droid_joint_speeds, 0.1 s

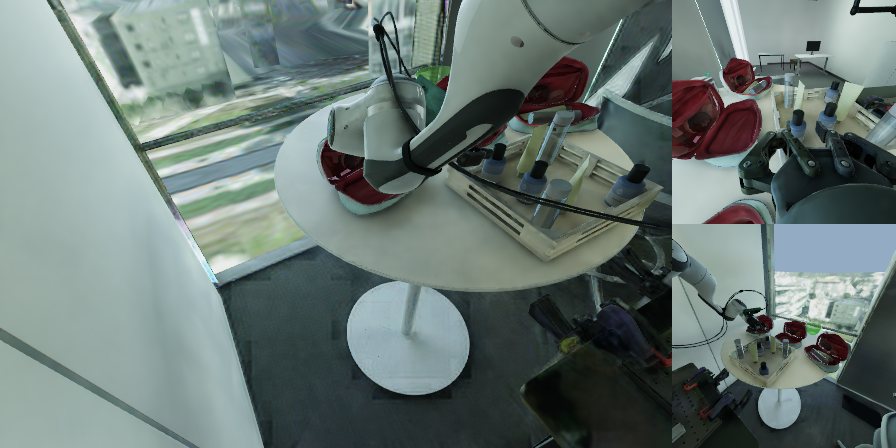R joints 44 55 -24 -84 -35 90 -41, 575 45 107, -16 -93 -33, -99 17 0, 49. Camera 146 562 500, 67 -26 -70, -43 -90 -8

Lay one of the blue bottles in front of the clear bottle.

[-0.03, -0.05, -0.03, -0.18, -0.04, 0.14, 0.04, 0.45]
